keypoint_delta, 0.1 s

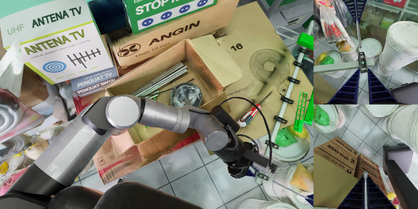R 510 736 -113, -7 100 4, -42 0 -91, 6. L 339 734 -28, 70 53 -47, -56 0 -83, 19. Camera 764, 0 96 28, 100 0 0

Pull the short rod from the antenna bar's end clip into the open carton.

R499486501497500493502500504 L500500500490500485511500516
